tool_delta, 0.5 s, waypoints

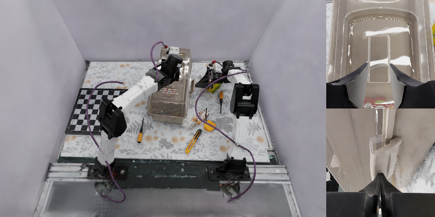R 174 822 652, -96 24 14, 24 97 -2, 0. L 25 724 651, 12 53 84, 99 -1 -14, 37. Camera 947, -2 86 52, 100 2 0

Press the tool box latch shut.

R500506501499500501500 L471503506499490504463
